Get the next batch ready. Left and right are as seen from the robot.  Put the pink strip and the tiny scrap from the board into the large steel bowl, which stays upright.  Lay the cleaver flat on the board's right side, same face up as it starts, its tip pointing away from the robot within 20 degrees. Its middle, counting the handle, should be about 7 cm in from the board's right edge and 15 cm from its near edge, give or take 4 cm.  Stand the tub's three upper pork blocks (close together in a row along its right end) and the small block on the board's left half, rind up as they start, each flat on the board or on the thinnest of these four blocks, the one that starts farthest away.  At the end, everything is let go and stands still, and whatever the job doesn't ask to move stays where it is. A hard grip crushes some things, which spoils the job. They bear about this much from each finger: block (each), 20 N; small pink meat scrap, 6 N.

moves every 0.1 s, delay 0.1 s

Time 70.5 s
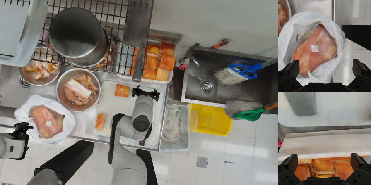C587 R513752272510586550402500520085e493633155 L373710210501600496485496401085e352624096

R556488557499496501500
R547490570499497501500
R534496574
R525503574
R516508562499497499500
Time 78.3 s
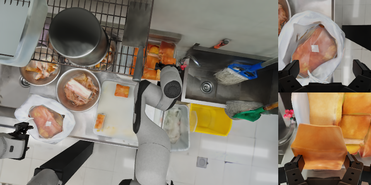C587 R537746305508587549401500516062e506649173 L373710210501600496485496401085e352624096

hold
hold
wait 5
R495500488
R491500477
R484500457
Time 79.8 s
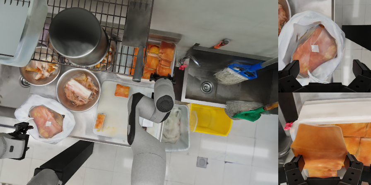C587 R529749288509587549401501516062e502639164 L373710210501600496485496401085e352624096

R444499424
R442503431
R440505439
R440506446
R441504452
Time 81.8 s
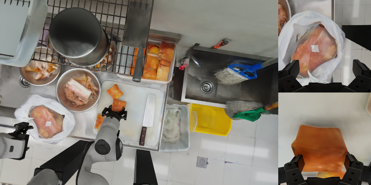C587 R467765244508587548401499517064e467635140 L373710210501600496485496401085e352624096

R502504499501500499519
R503504499501499498511
R504503499
R504502499
R502501499
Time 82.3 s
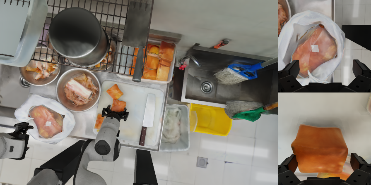C587 R467766244508586550401500517085e466636140 L373710210501600496485496401085e352624096

hold
hold
hold
hold
hold
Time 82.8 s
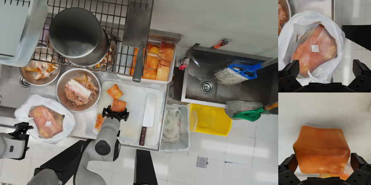C587 R468766244509586550401500517085e465636140 L373710210501600496485496401085e352624096

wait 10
R499488499
R500477499
R509466503
R517460504
R537469511
R556480517496499501500
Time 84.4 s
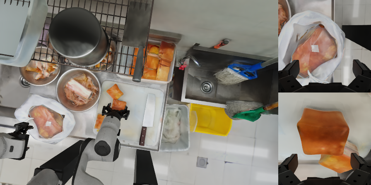C587 R470757248509585552402500517085e468634137 L373710210501600496485496401085e352624096

R571490523496499500500
R578494528496499500500
R577493533497498501500
R572492536498497501500
R568493540498497501500
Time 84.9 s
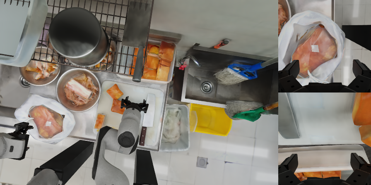C587 R498752258510586551402500519085e483630145 L373710210501600496485496401085e352624096

R565495542498497500500
R558499550498497500500
R553502558499497500500
R543509569500498499500
R537514578
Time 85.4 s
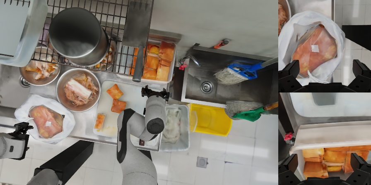C587 R523746274508585553402499518085e499632155 L373710210501600496485496401085e352624096

R527520586500499498500
R521522591501499498500
R517523593502499498500
R516523592502500498500
R515522583
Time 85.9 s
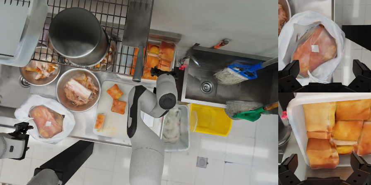C587 R535746305508582557401498517085e503648171 L373710210501600496485496401085e352624096

R514521575501501498500
R511519559
R508517547500501497500
R504516531499501497500
R501514519498501498500
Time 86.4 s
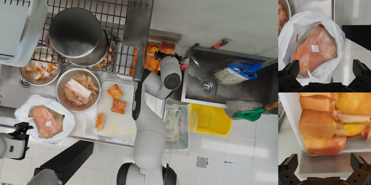C587 R539748324508580560402497517085e506664182 L373710210501600496485496401085e352624096

R499513510497501498500
R499512505497501498500
R499511503497501498500
R500512501496501498500
R500511501497502498500
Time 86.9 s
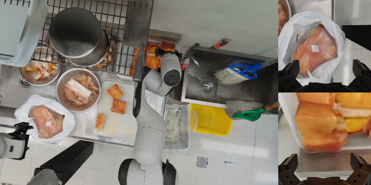C587 R539749327508580559401498517085e506669184 L373710210501600496485496401085e352624096

R499508501
R498504501
R497501500
hold
R501498499
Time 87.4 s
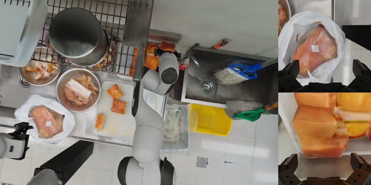C587 R539752327511581558402500518085e505671184 L373710210501600496485496401085e352624096

R502498498
R502499498
R500499498
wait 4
R500502505499503497500
R500504511498507493500
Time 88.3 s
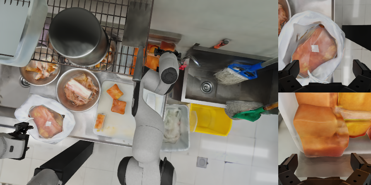C587 R539752327511581558402500519085e504673185 L373710210501600496485496401085e352624096

R499508519498510489500
R496512526499511487500
R494520526500507489500
R495525524501504492500
R501525518501501494500
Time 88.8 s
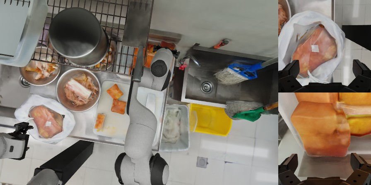C587 R539753330525582552405510530085e501680186 L373710210501600496485496401085e352624096

R507520514502500496500
R511511510502500497500
R512505508
R509501507
R507501506
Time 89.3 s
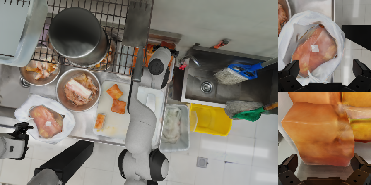C587 R541759332528581552406513531085e502688188 L373710210501600496485496401085e352624096

R506502506502497502500
R505504507503495505500
R505505507503492508500
R505505508504490510500
R506504507504491509500
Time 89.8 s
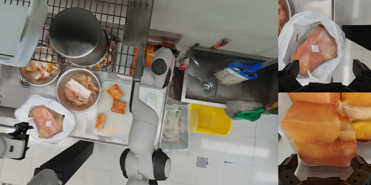C587 R541760333522582553404507528085e505689188 L373710210501600496485496401085e352624096

R506503506505492508500
R501501506504494505500
R498500506504495503500
R494500506504497501500
R491499507504497501500
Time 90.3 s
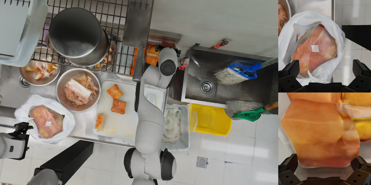C587 R541761334514583554403501524085e509689188 L373710210501600496485496401085e352624096

R489499507504497501500
R487499507504497501500
R488499507504497500500
R489499507504497500500
R490503507504498501500
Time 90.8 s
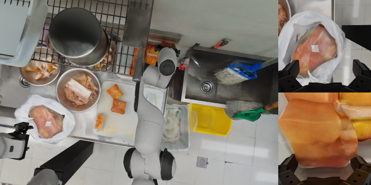C587 R540761334514583555403501523085e509689188 L373710210501600496485496401085e352624096

R491507506503498501500
R492510506503498501500
R492513506503498501500
R492513506503498501500
R492512507504498501500
R492510507504498501500
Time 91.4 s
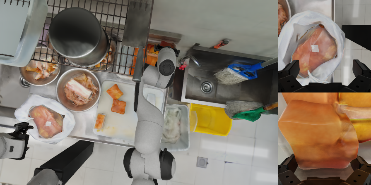C587 R540762334514583554403501523085e509689188 L373710210501600496485496401085e352624096

R492508507504498501500
R492507507504498501500
R492507507504498501500
R493506506503498501500
R494505505502498501500
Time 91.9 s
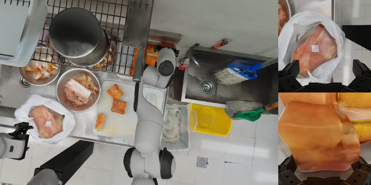C587 R539763335513582556403500523085e509691189 L373710210501600496485496401085e352624096

R495504503
R497503501
R498502500
hold
hold
